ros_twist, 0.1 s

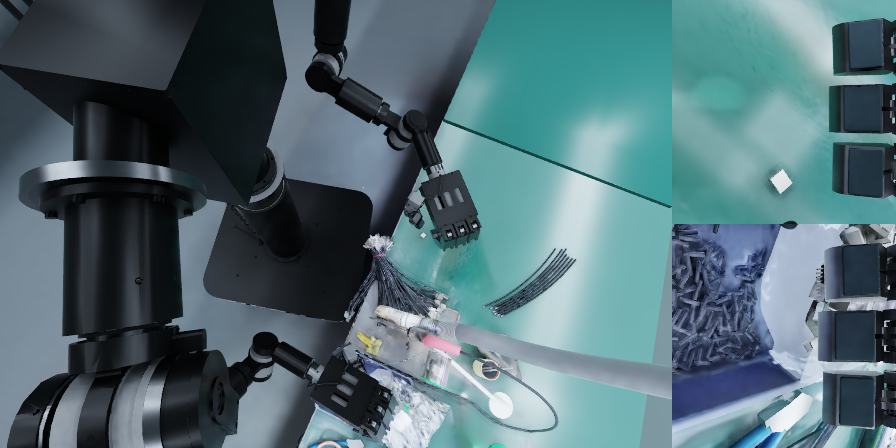R 365 -452 23, 15 -30 -94, -55 77 -34, 23, tips -111 -70 127, -97 -96 122, -72 -113 122, -50 -132 117. L 458 0 71, 0 12 -99, 92 -38 -5, 29, tips -112 68 129, -100 102 127, -77 121 127, -53 138 119. Base. Camera 252 -312 920, -6 31 -95, 98 19 0

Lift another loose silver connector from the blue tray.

right_twist: {linear: {x: 0.011, y: 0.020, z: -0.003}, angular: {x: 0.04, y: -0.02, z: 1.05}}
right_gripper: {position: 0.022}
right_thumb: {thumb_x: -0.009, thumb_y: -0.001, thumb_z: -0.002}
right_index: {index_x: 0.000, index_y: 0.000, index_z: 0.000}
right_middle: {middle_x: 0.000, middle_y: 0.000, middle_z: 0.000}
right_ring: {ring_x: 0.000, ring_y: 0.000, ring_z: 0.000}
left_twist: {linear: {x: 0.000, y: 0.000, z: 0.000}, angular: {x: 0.00, y: 0.00, z: 0.00}}
left_gripper: {position: 0.028}
left_thumb: {thumb_x: 0.000, thumb_y: 0.000, thumb_z: 0.000}
left_index: {index_x: 0.000, index_y: 0.000, index_z: 0.000}
left_middle: {middle_x: 0.000, middle_y: 0.000, middle_z: 0.000}
left_ring: {ring_x: 0.000, ring_y: 0.000, ring_z: 0.000}
cmd_vel: {linear: {x: 0.000, y: 0.000}, angular: {z: 0.00}}
